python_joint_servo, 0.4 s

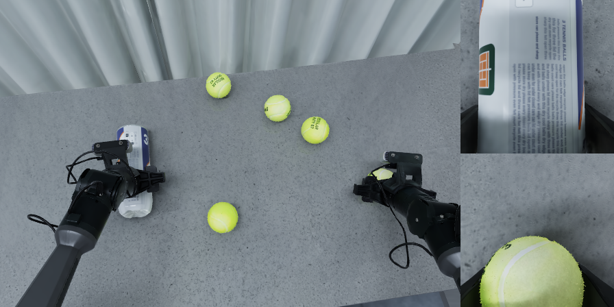R joints -16 80 -45 4 23 -4, 337 -379 29, 55 -14 -82, -25 -97 0, 63. L joints -18 104 -81 8 48 -22, 430 181 39, 42 0 -91, -1 -100 0, 73. Camera 138 3 737, 42 -6 -91, -15 -99 0
right.servo_j([-0.272, 1.403, -0.789, 0.070, 0.409, -0.071])
right.gripper.move(0.063)
left.servo_j([-0.310, 1.818, -1.418, 0.143, 0.835, -0.386])
left.gripper.move(0.073)

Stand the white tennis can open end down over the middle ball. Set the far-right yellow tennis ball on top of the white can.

right.servo_j([-0.174, 1.264, -0.951, 0.049, 0.640, -0.045])
right.gripper.move(0.058)
left.servo_j([-0.319, 1.740, -1.536, 0.001, 0.982, -0.493])
left.gripper.move(0.068)
